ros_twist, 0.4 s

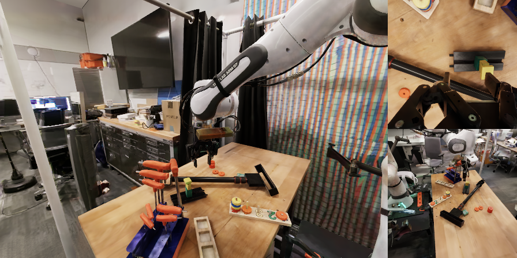R 550 -4 164, 1 2 -100, 42 91 2, 55. Camera 140 457 474, 68 -69 -24, -71 -70 -2

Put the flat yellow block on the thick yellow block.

twist: {linear: {x: -0.002, y: -0.003, z: 0.001}, angular: {x: 0.00, y: 0.00, z: 0.00}}
gripper: {position: 0.055}
